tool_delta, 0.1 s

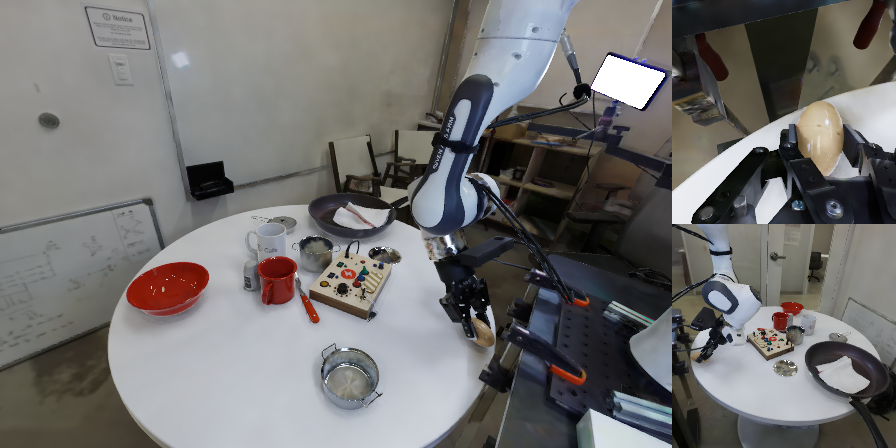R 323 472 445, 36 76 -53, -82 -1 -57, 44. Camera 498, 2 47 88, 100 -5 0

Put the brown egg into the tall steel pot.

R513506461502496499460
